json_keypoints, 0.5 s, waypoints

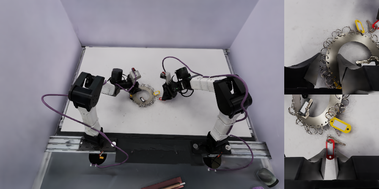R 292 -62 42, 8 72 -69, 80 -46 -39, 20. L 369 98 42, 41 -80 -43, -89 -46 1, 44. Camera -186 41 880, 51 3 -86, 3 -100 -2
{"right": {"points": [282.6, -148.4, 124.5, 276.3, -52.8, 49.5, 308.3, -71.4, 33.8]}, "left": {"points": [319.6, 194.6, 93.7, 341.1, 83.5, 42.7, 397.4, 112.8, 42.1]}}

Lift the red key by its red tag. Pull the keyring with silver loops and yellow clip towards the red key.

{"right": {"points": [286.0, -137.1, 126.3, 284.2, -44.3, 49.0, 306.6, -57.4, 37.9]}, "left": {"points": [319.7, 194.6, 93.7, 345.6, 85.7, 42.8, 393.1, 110.5, 42.2]}}
